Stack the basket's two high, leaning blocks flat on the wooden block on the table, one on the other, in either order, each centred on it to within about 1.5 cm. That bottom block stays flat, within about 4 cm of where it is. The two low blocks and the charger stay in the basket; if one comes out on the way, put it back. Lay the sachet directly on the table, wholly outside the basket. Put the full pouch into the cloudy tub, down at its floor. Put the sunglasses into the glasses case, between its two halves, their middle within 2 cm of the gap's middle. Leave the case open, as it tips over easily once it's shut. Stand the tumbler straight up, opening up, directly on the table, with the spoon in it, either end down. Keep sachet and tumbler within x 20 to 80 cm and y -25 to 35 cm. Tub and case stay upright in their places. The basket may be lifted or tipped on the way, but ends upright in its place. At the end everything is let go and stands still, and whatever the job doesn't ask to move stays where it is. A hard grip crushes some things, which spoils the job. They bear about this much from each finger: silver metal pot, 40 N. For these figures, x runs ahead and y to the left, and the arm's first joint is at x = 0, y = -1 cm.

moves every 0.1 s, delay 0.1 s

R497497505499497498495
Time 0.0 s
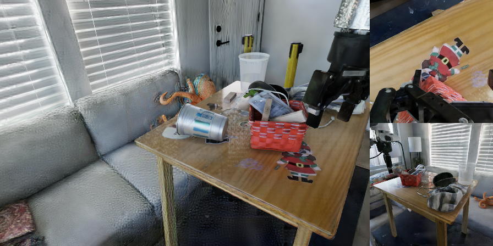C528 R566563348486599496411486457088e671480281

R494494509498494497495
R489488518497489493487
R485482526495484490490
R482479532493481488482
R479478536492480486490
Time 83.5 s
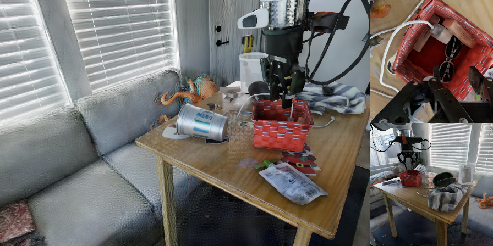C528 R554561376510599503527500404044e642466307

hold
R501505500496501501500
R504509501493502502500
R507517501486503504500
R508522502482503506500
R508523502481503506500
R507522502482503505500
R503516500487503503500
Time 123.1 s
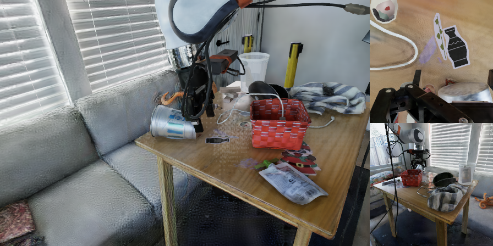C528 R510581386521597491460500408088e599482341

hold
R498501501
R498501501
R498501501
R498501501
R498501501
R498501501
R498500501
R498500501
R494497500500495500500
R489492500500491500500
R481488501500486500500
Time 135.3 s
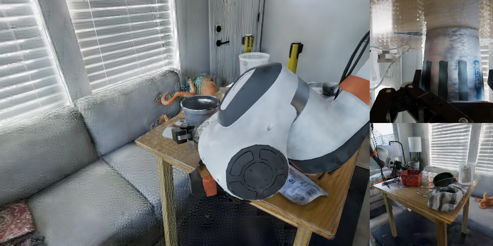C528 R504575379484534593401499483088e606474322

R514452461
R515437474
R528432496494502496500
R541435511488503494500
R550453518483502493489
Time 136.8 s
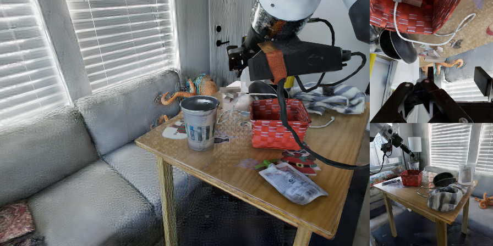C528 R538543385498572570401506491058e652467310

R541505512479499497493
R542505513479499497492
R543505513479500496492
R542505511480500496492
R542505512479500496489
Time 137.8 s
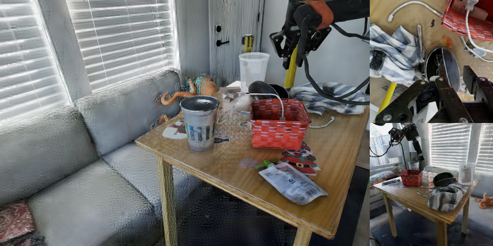C528 R569545400508595531401511492025e663469313

R534514514479500497500
R532520514479500496500
R531524514479500496500
R521532510483500497500
R511536506488500498500
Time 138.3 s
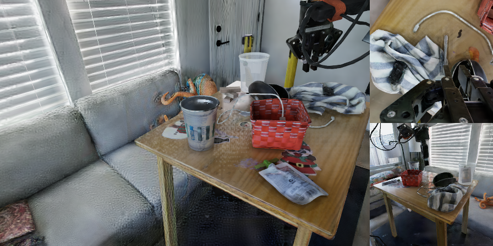C528 R583551407512599511401513491018e661468316

R503536502492499499500
R497533500494499500500
R496528498495499502500
R497524498496499502500
R497520498496499503500
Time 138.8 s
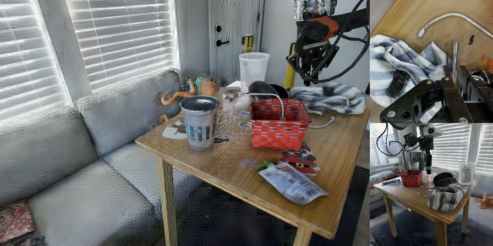C528 R586562408517599504402517491018e655467320

R497518498497499503500
R497516498497499503500
R497516498497499503500
R497515498497499503500
R497515498497499503500
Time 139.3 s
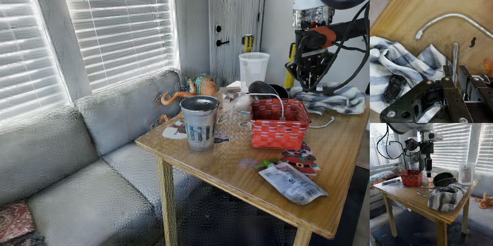C528 R586567408517599504402517490018e653467321

R497513498497499503500
R497510498497499503500
R497508498497499503500
R497506498497499503500
R497506497497499503500
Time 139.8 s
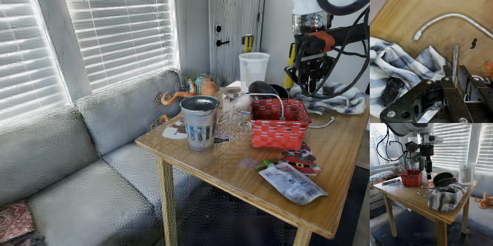C528 R586569408516599504402516490018e652467321

R498505498498500502500
R498503498
R499501499
hold
hold
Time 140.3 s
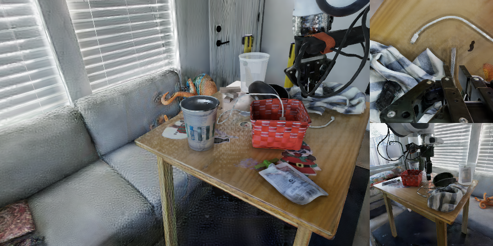C528 R585571408514599502402514490018e652467322

hold
R498509500
R497518500
R497526500
R498527499
R499521500
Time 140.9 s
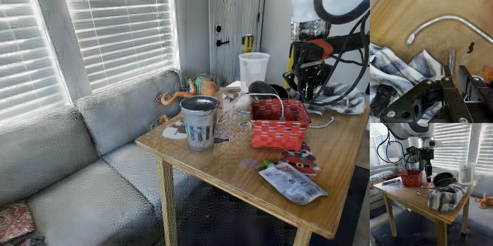C528 R585575408514599502402514489018e651467322

R500517500
R501514500
R501512500
R501509500
R501508500
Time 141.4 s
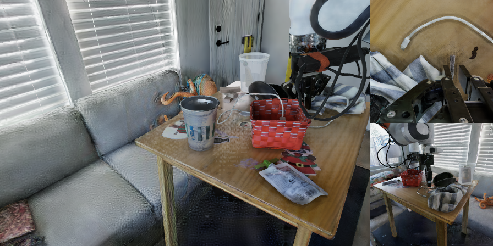C528 R585582408514599502402514489018e647466324

R501508500
R502509500
R502510500
R502507500
R501504500
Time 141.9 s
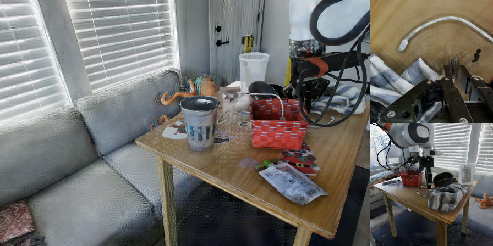C528 R585585408514599502402514489018e646466325

hold
hold
hold
R501500500500500500482
R501500500500500500482
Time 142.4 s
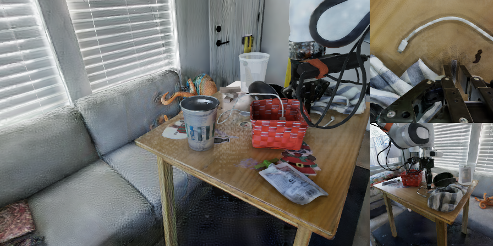C528 R585585408514599502402514490017e646466325

R500500499500500500484
R500500499500500500493
R500500499500500500495
R500500499500500500495
R500500499500500500495
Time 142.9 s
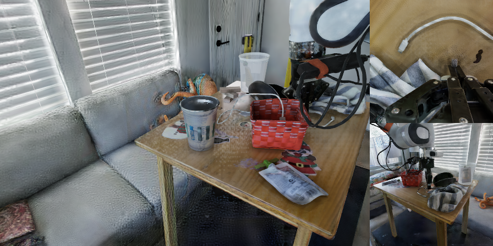C528 R585586408514599502402514490005e646466325

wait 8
R501494500500502500495
R502489500500504500495
R504486499500507500495
R505483497500509500495
R506476495499509499495
R506469494499509499495
R503455495499507499495
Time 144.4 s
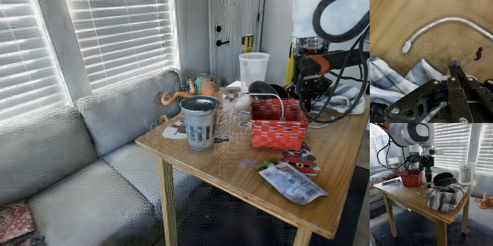C528 R586582408513599501401513495005e648466323

R501443496499505499495
R483439489495508502495
R466440483491512504495
R458452480489514505495
R455464481489514504495
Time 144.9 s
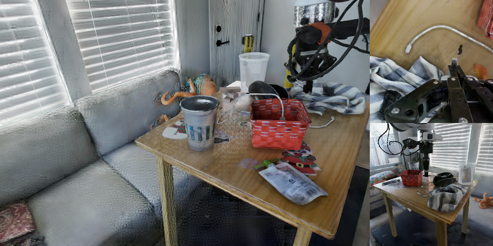C528 R581564404508600495400508502005e653467320

R456473483489513503495
R468483489491511500495
R468484490490511500495
R466483489490511501495
R460479486489512502495
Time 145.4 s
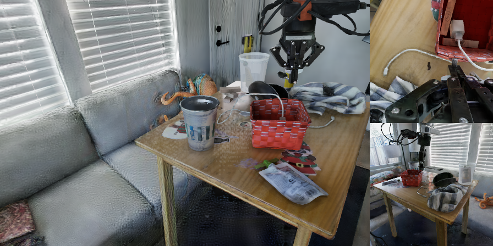C528 R567555397498598482401500514005e649466322

R468482489491510500495
R467482489491510500495
R465482488490511501495
R460480485488513502495
R468483488490510500495
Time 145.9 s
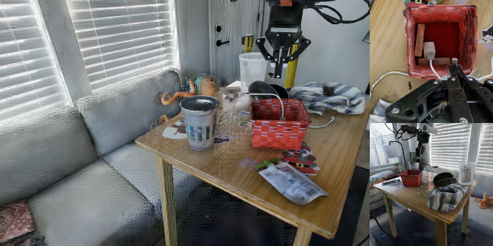C528 R554549391488595472403495525005e644466324

R467483488490510500495
R464483487490511501495
R459481484488512502495
R467485487490510500495
R467485487490510500495
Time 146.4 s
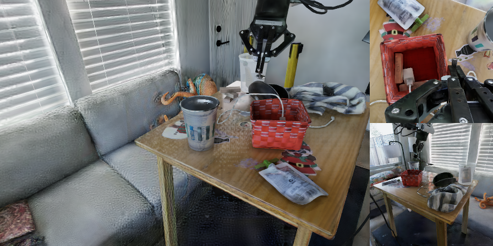C528 R541543386477590463408492537005e639466325

R464484486489510501495
R459482484488511502495
R467486487490509500495
R465487487490510500495
R462486486490511501495
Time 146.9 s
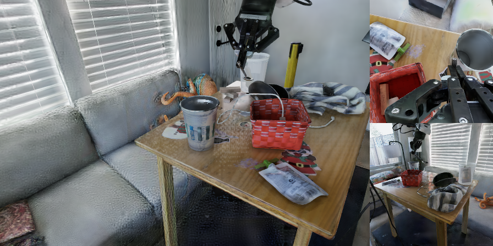C528 R528538380467583455413491548005e636467327

R456485485489512502495
R464488489491510501495
R462489489491510501495
R459489488490511502495
R454487486489512503495
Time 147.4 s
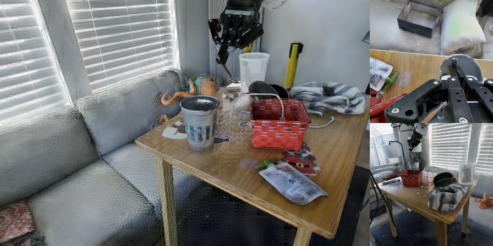C528 R516533374457575450419492558005e633467327

R463490489491510501495
R462490488491510501495
R459489487490511502495
R454486485489512503495
R463490488491510502495
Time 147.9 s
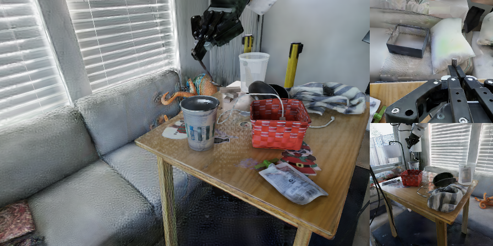C528 R502528369445565448427494568005e630467327

R465499489488510504495
R465506491485511507495
R478522497485509509495
R493537503487505509495
R505546508489502510495
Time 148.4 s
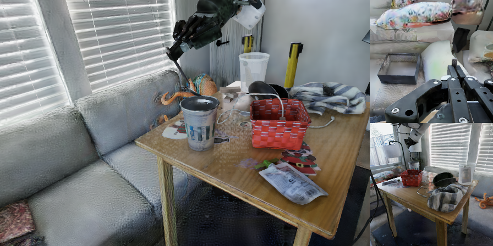C528 R491528366433550445436498577005e626468328

R508536508492501507495
R510533507493499506495
R510527504494498505495
R509525502494498505495
R507521501494498504495
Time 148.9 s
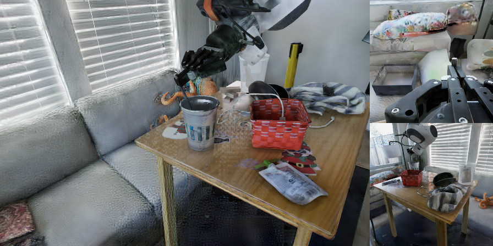C528 R493542370427539444438498579005e622469331

R506519500495498503495
R504516499496498502495
R503514498497498502495
R502509498497497501495
R502508497497497501495
